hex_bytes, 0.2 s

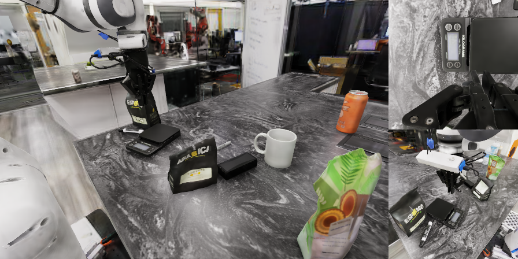R -189 212 646, -1 100 -3, 58 3 81, 7. Camera 390, -2 45 89, 100 5 0

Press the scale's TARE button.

73D773A7180580E80BFE9
